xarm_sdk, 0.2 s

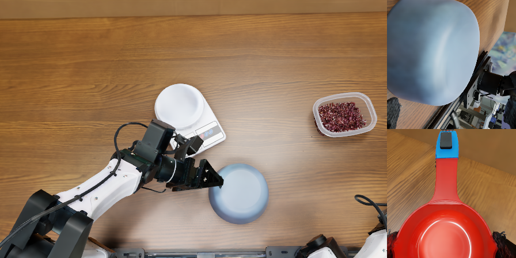R 150 -508 185, 41 -72 -56, -87 -50 1, 64. L 186 -11 99, -19 -83 -52, -8 -52 85, 85. Camera 40 11 904, 34 1 -94, -1 -100 -2
right.set_servo_cartesian([150.1, -508.0, 185.1, 179.5, -55.7, -59.4])
right.set_gripper_position(614)
left.set_servo_cartesian([186.0, -11.1, 99.0, 121.6, 1.9, -11.4])
left.set_gripper_position(811)

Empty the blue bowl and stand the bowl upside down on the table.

right.set_servo_cartesian([150.0, -507.8, 185.0, 179.6, -55.6, -59.7])
right.set_gripper_position(226)
left.set_servo_cartesian([188.2, -12.2, 111.6, 120.7, 0.7, -12.1])
left.set_gripper_position(813)
